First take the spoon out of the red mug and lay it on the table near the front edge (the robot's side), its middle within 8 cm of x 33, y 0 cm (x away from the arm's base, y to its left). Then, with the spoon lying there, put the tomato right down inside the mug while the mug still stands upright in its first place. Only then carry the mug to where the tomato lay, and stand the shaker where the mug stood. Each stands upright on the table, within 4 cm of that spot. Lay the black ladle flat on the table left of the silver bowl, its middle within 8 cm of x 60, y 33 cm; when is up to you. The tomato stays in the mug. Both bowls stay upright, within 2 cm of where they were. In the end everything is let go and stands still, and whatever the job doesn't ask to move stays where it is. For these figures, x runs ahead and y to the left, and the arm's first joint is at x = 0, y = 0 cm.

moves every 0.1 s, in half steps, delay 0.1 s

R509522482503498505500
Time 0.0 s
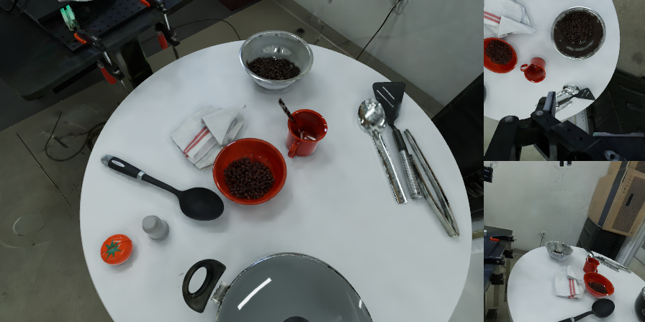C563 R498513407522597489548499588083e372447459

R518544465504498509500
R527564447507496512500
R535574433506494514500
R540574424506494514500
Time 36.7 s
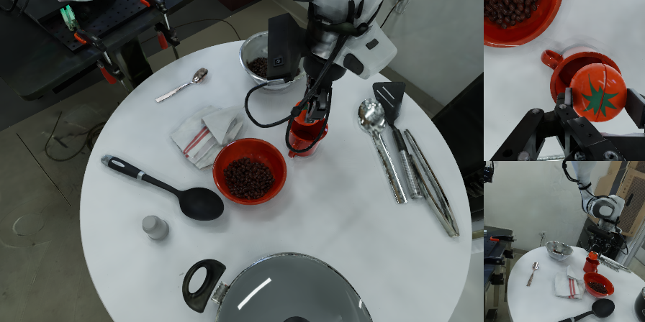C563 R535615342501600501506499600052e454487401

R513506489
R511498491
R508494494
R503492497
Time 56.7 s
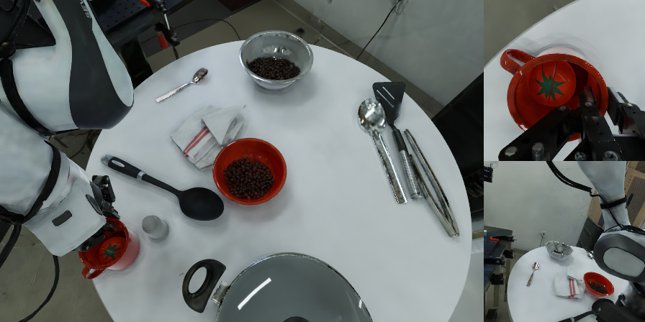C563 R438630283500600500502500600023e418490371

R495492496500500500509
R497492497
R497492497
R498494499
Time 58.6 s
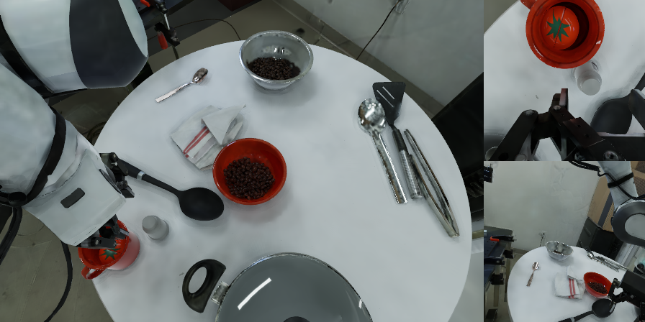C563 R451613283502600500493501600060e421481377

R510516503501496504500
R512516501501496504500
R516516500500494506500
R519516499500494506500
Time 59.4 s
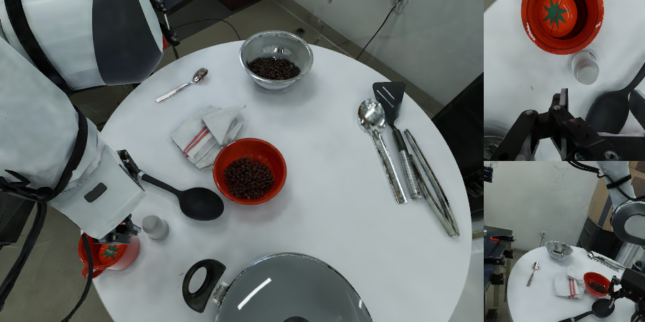C563 R455613284502600500491500600060e422482377

R498514493
R498514493
R500512494
R499510496
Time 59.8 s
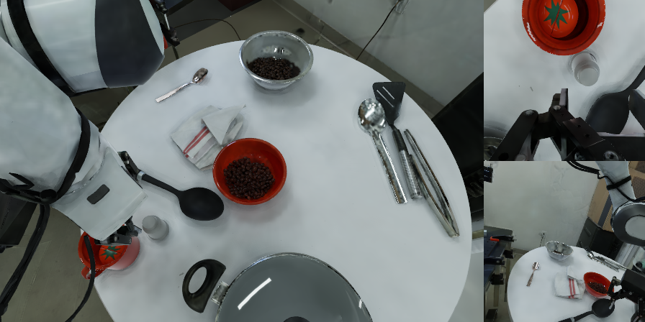C563 R455614284501600500489500599060e423483377

R499504498
R501500498
hold
hold
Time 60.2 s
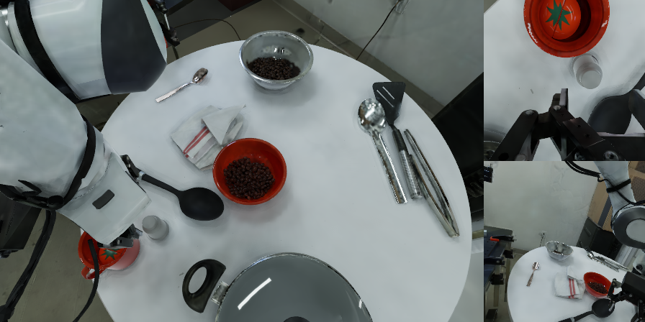C563 R455615283500600500489500599060e423484376

hold
hold
hold
hold
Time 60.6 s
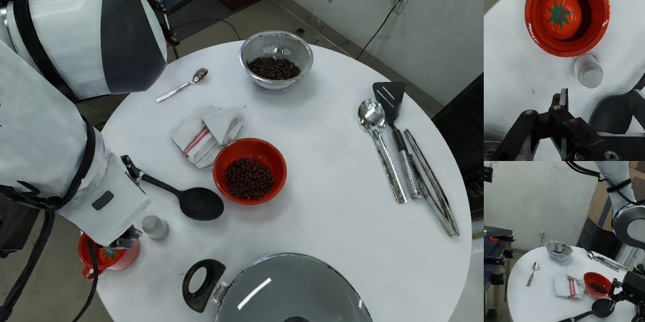C563 R455615283500600500490500599060e423485375

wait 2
R499526504
R499554504
R499578504
R501586498
R505580491
R506558485
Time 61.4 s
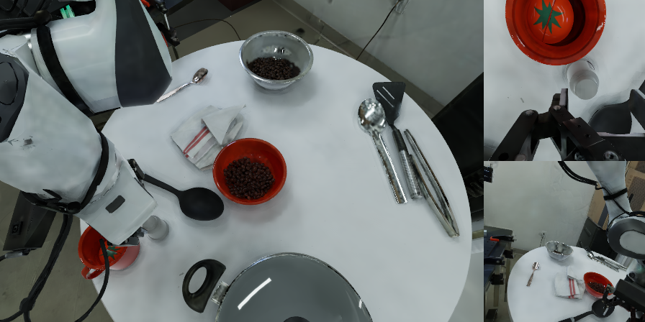C563 R454625286499600503490497599060e424489374

R507546481
R507536481494500498500
R507532481494502498500
R507530483
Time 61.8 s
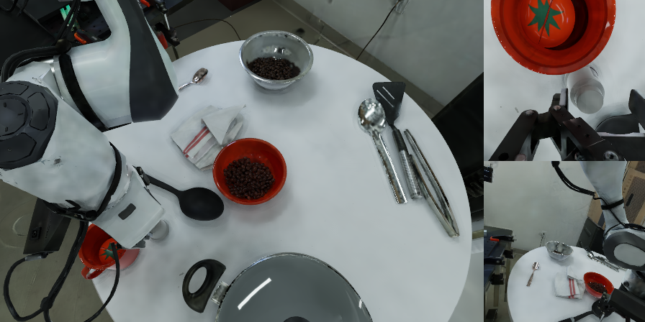C563 R454631285499600502490498599060e425493372

R506530485
R506528485
R506528487
R506528487
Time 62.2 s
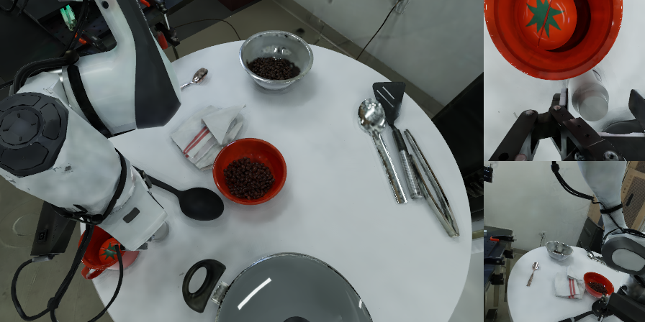C563 R454634285499600502490498599060e425496371

R506522487
R506516487
R506512485
R506508485
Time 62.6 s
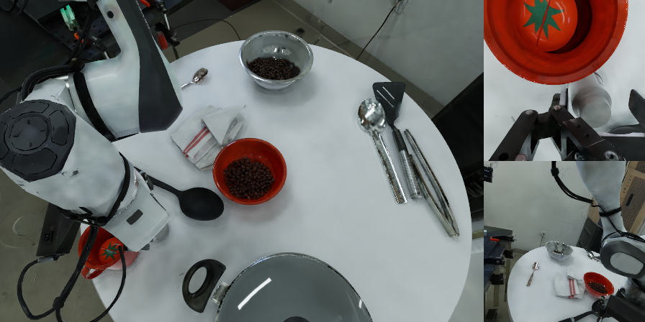C563 R454636285499600502490498599060e425497370

R505508489
R504506495
R501504498
R500500500501500498460
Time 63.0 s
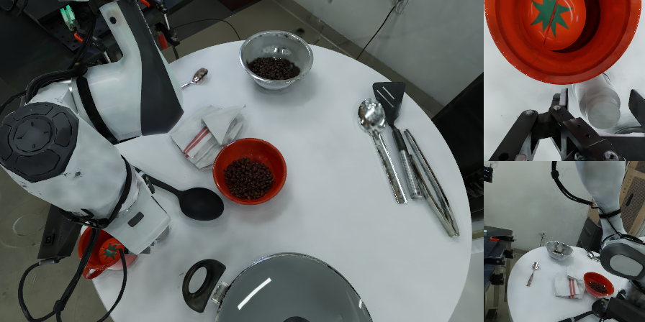C563 R455637284499600500490500600060e425498370

R500498500501500498460
R500498500500498500460
R501498502500498500460
R501498502500498500460
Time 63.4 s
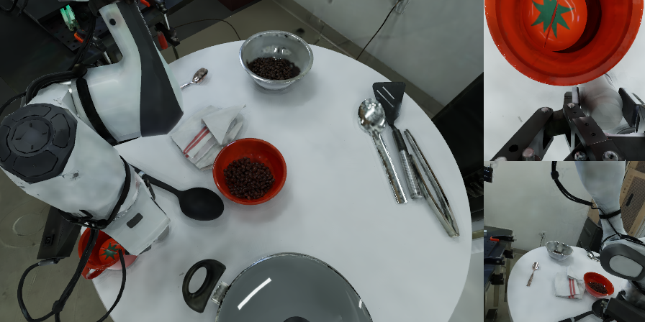C563 R455637283500600500491500600039e425499370

R501498502500498500461
R499498502500498500461
hold
hold
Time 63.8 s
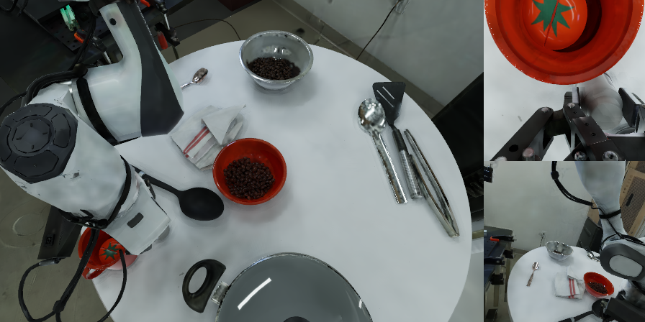C563 R455637283500600500490500600039e425499370

hold
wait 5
R501472504
R503446505
R520406518500502500490
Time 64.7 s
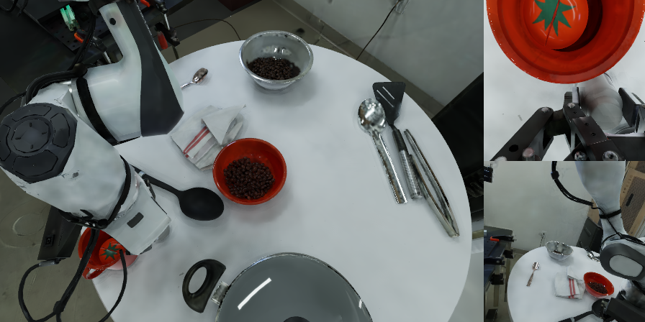C563 R456636283500600499490501599039e425496371

R532376534502504501490
R557374563503508503490
R574380585505512504490
R578414594505514505490
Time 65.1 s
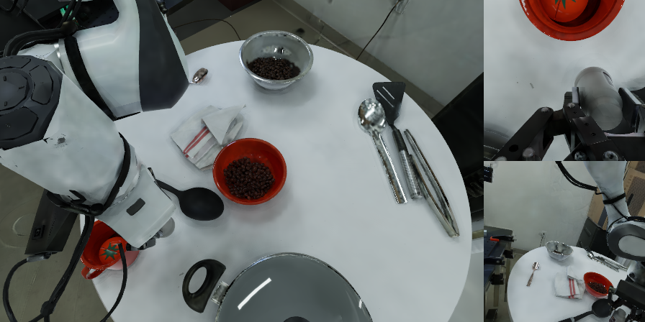C563 R465620285502600498491503600039e427488376

R570444592505514505490
R560466585505514505490
R529482560505512505490
R529488554504512507490
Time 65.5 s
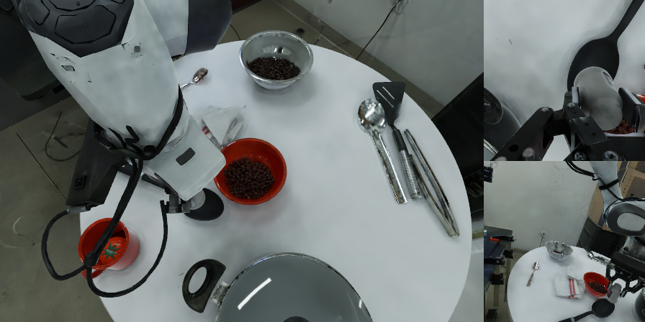C563 R479613296502600499495501600039e431481383

R533490553502514507490
R548490559503514505490
R538488550503512505490
R542488551503512505490
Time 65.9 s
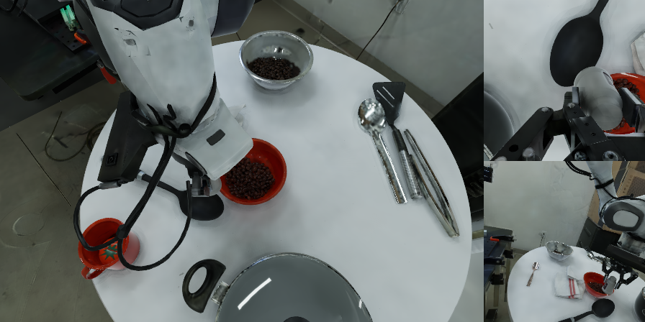C563 R487613303502600499499501600039e435480386

R544488551501512504490
R553490558501514504490
R537490547501512504490
R543490549501512504490
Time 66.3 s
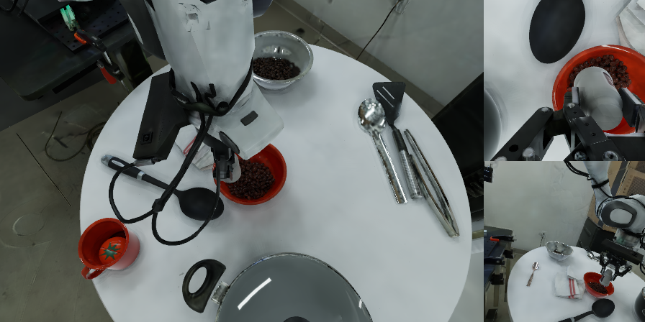C563 R496613310502600500502500600039e438480389

R544490550501512504490
R554490554500514506490
R538490542500512506490
R544492543500512506490
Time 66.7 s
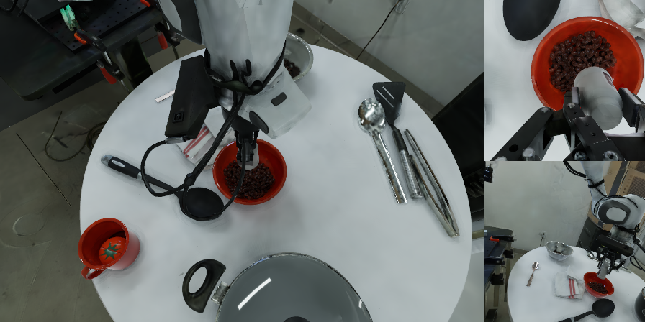C563 R505613317502600500506500600039e442480392

R549492542501512504490
R558492545501514504490
R545492533501512504490
R551498535500512506490
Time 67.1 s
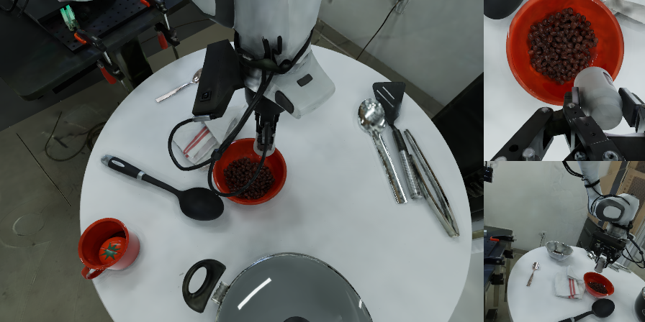C563 R513612324502600500510500600039e445480396

R554506536500512506490
R562510538500512506490e530528512
R569524542500512506490e537538510
R574536541500512506490
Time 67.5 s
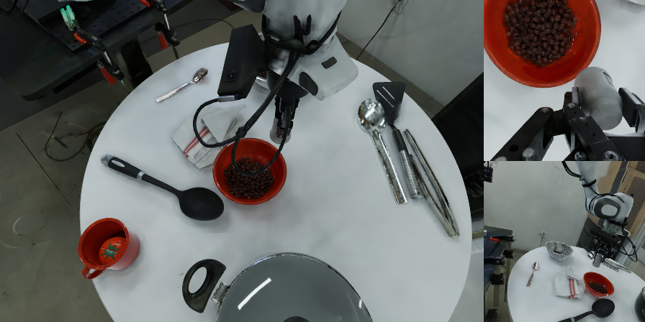C563 R522612332503600500514500599039e449482399

R569540536500512506490
R562556530500510506490
R555568526498510506490
R545568517498510506490
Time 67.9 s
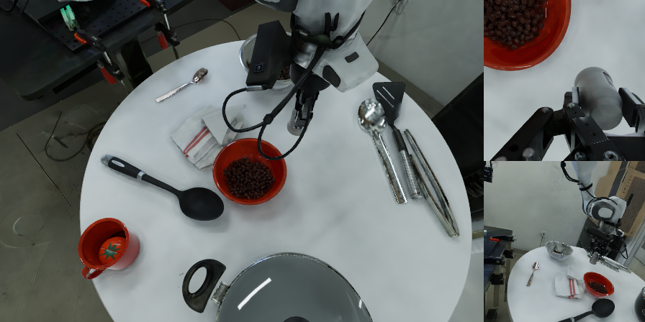C563 R532618339502600501517499598039e454487400

R535572508498508506490
R527568499498506506490
R521562493497506503490
R517546490497504503490
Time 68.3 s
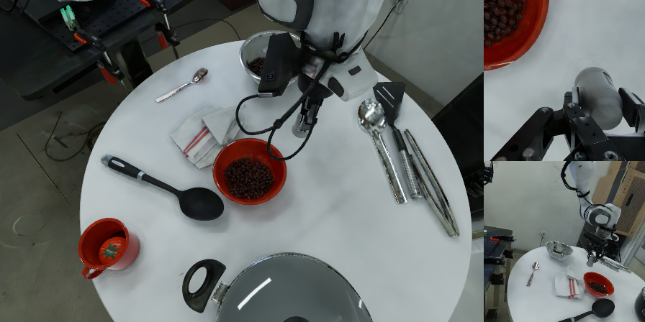C563 R535627342501600501519498598039e457494400

R513538489
R513532489
R513530491
R510526492
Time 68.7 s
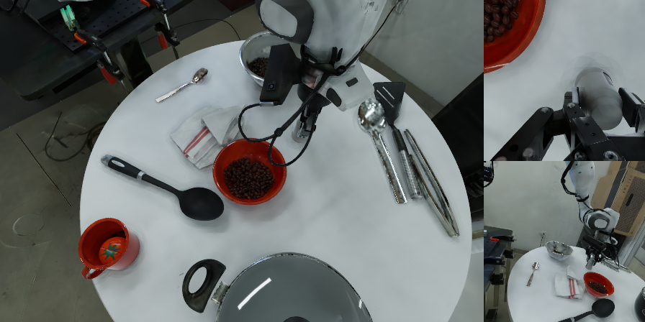C563 R536631341500600501519499598039e459498400

R510528492
R508528492
R508528492
R508526492
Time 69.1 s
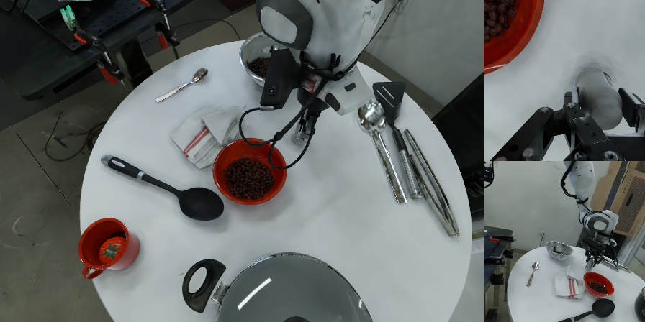C563 R536634341500600501519499598039e459500399

R508522492
R508516494
R508512494
R508508494
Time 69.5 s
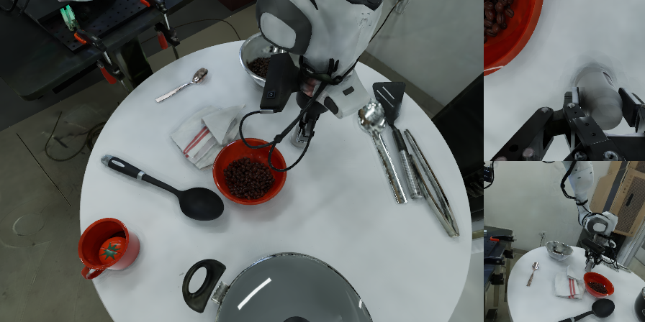C563 R536636341500600501519499598039e460502399

R508508494
R508508494
R505508495
R504508495
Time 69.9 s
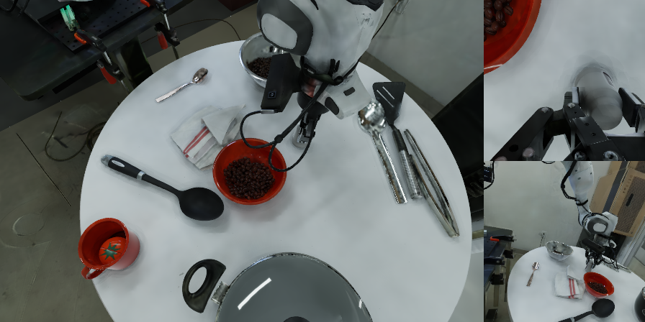C563 R537636341500600500521499598039e460502399

R501504496
hold
hold
R496500501
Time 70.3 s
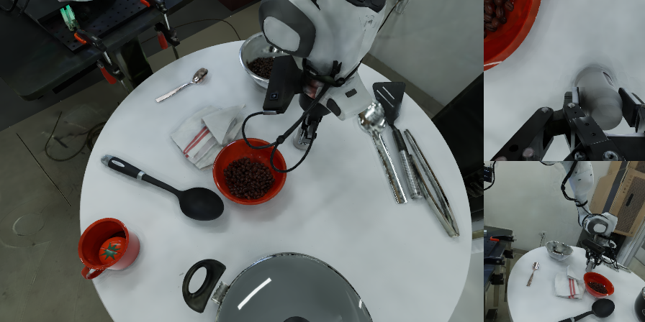C563 R537637340500600499521501598039e460504399

R495500503
R495500503
R495500503
R495500503
R496500501
R496500501
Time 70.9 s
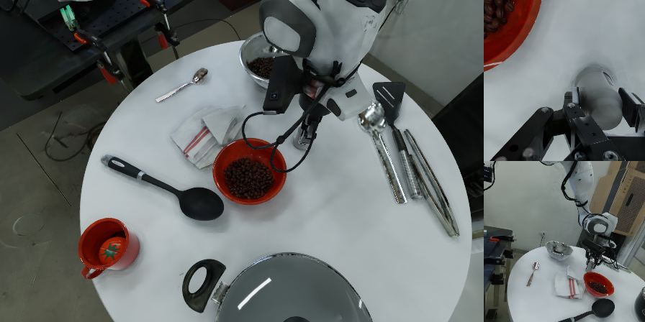C563 R537637340500600500521500598039e460504399

R498500501500500500521
R498500501500500500521
R498500501500500500521
R498498501500500500514
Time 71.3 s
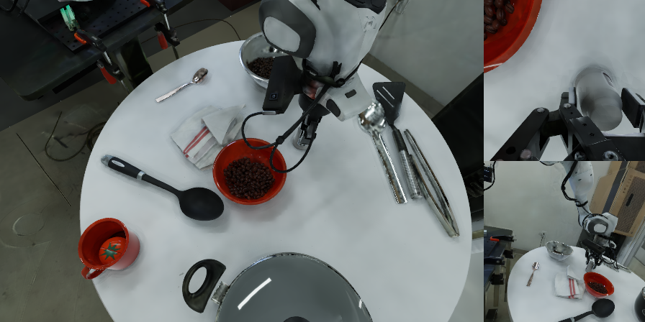C563 R537637340499600500521500598054e460504399

R499498502500500500505
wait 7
R500468500
R500440500
R487396496500502500471
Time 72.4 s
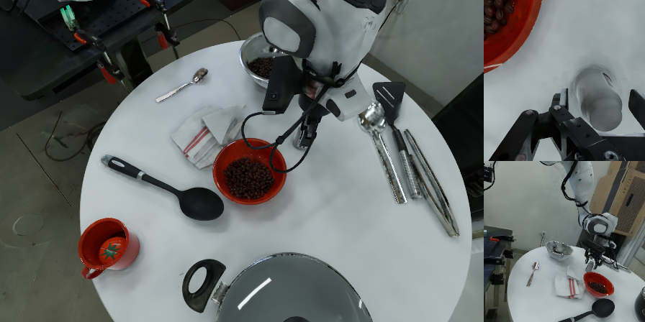C563 R538635340500600500521500598060e459501399

R471364494500502500471
R431358485501504502474
R397366476501508502484
R377406472501508502493
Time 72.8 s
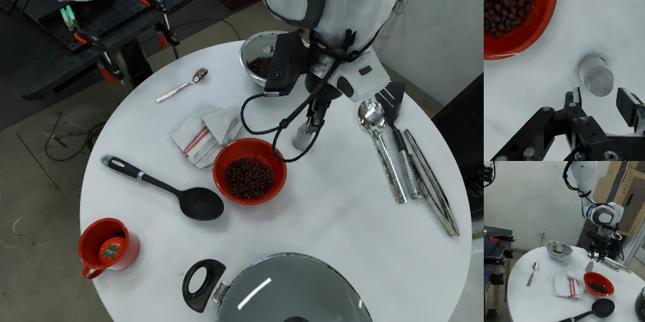C563 R535617337501600499523500597030e455491400

R371442473501506502500
R375470478501504502500
R408486487
R417492484499502498500
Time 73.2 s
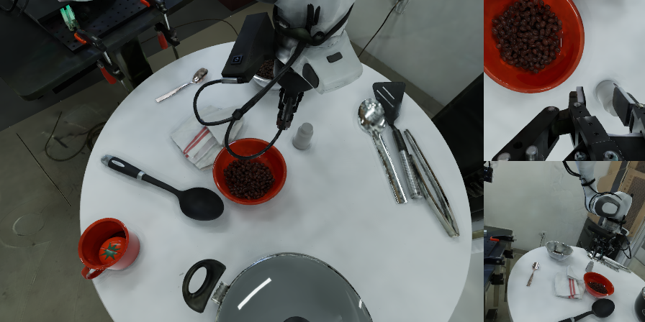C563 R517610332498600501527499596031e448479399

R420492480497504497500
R412492472497506497500
R428490476
R424488473
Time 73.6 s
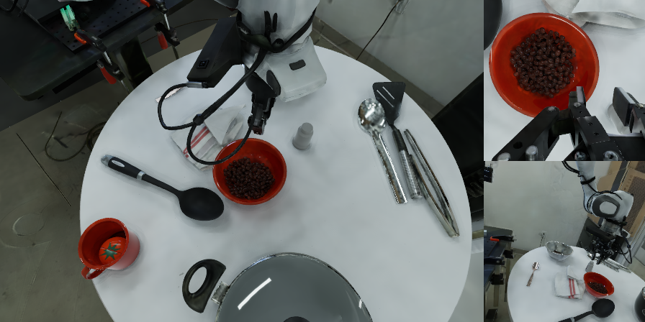C563 R506611329498600501530500595031e443476398

R423488472499504496500
R413490468499506496500
R431490473497504495500
R429490472498504493500
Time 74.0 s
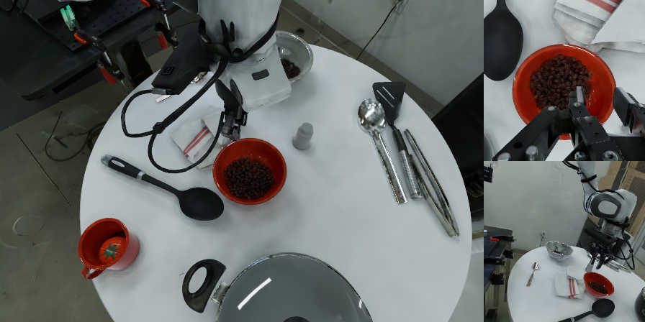C563 R494611324497600501533500595031e439473397

R427490472498506493500
R417490469498506493500
R431488473497504495500
R429490472497504495500
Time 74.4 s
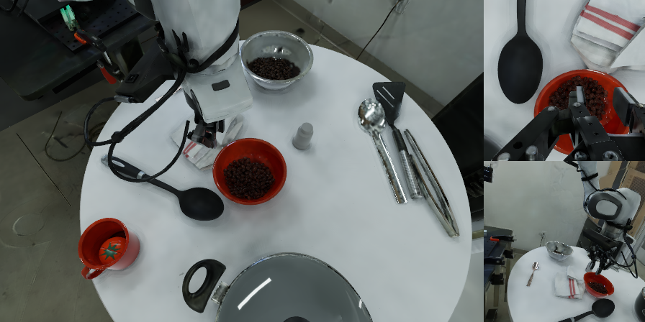C563 R483611320498600501535500594031e435471395

R427492472497506495500
R418494467497506495500
R433494471497506495500
R430498468497506495500
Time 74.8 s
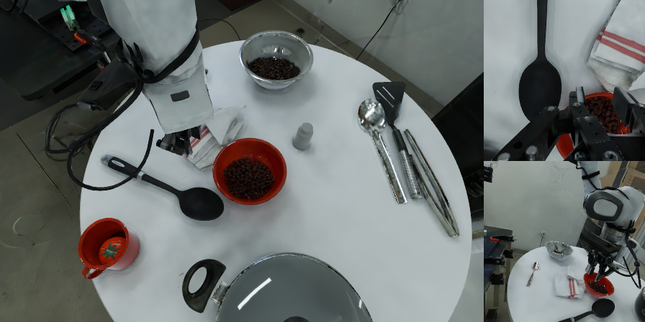C563 R472611317497600501538500592031e431469394

R428502468497506495500
R424506467497506495500
R438504470495504495500
R445512473495504495500
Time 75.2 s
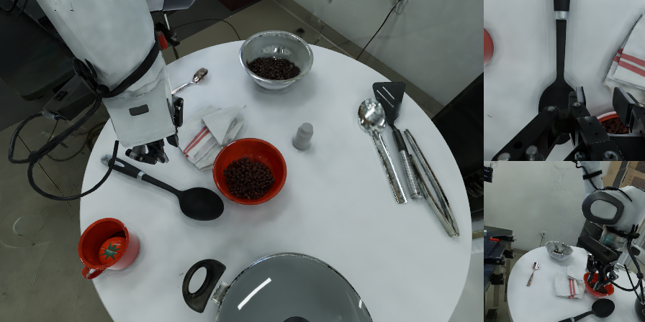C563 R461613313498600502541499591031e428469391

R457516476495502495500
R465520478497502495500
R469522477
R475522477495502496500
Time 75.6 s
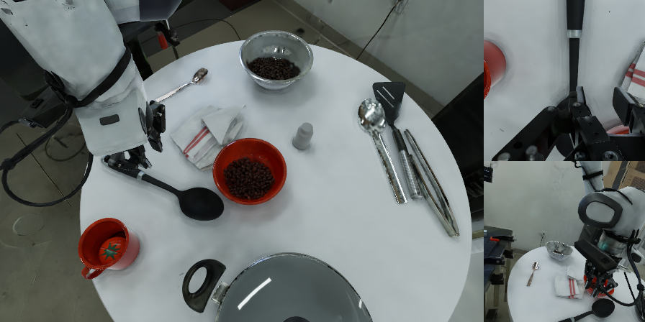C563 R455615312498600502542499591031e426470390

R485520479495502496500
R493520481495502496500e497514482
R497522482e497514482
R497522482
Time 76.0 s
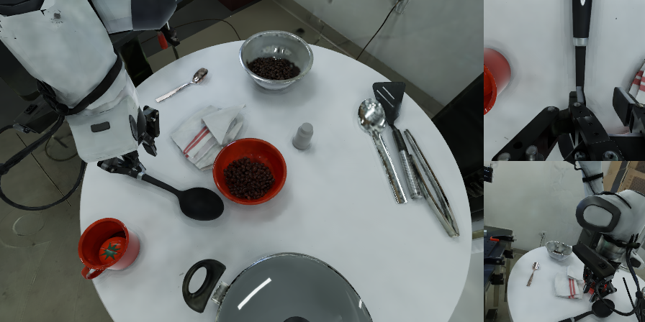C563 R453617311498600502543499590031e425471388

R495524482
R495524482
R497520481
R499514481
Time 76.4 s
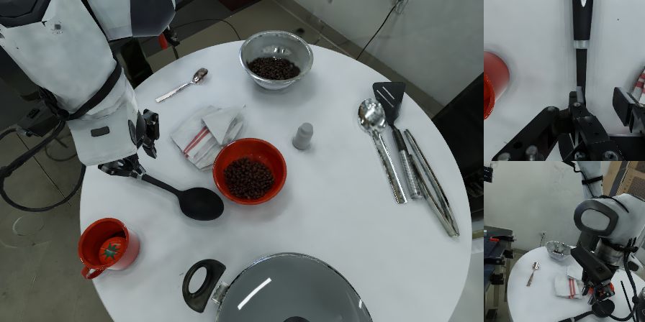C563 R452620311499600502544499590031e425472387

R501510480
R501506480
R503506480
R501506480
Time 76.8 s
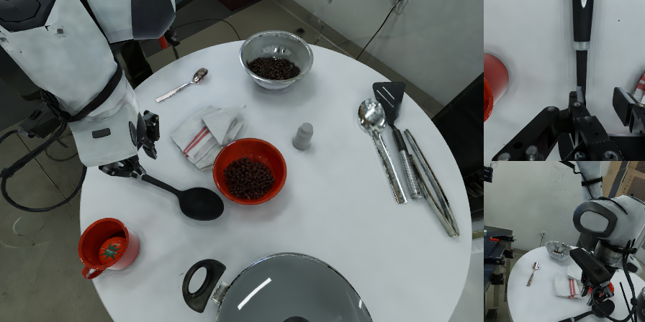C563 R452620311499600501544499590031e425472386

R501506482
R502506486
R503504490
R505502495
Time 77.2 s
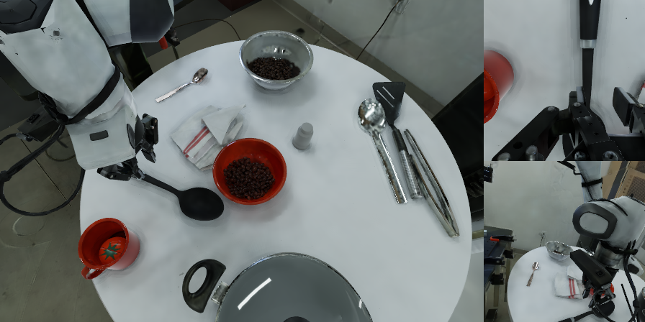C563 R452621309499600500543501590031e425473386

R505500497
hold
hold
hold
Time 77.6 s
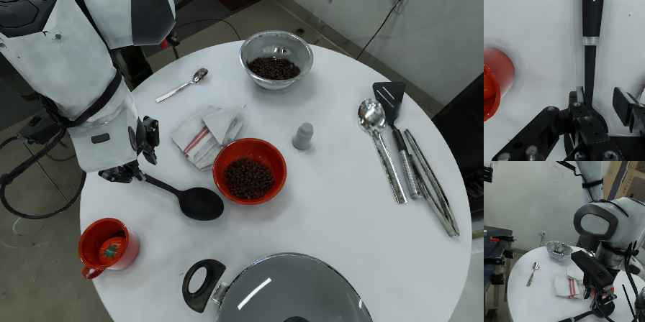C563 R452621308500600499543501590031e425473385

hold
hold
hold
hold
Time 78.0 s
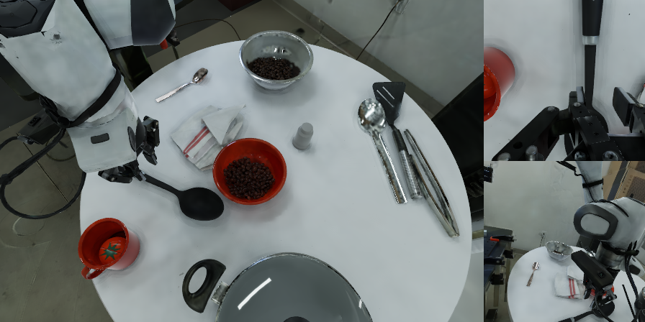C563 R452621308500600500543500590031e426474385

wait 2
R497526503
R497552503
R497570503
R499578498
R500572492
R501552488
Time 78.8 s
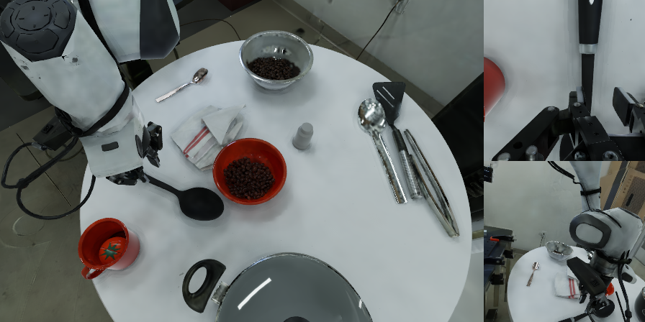C563 R451631310499600501543500590031e427479382

R504540487
R504530487
R505526489
R505522491
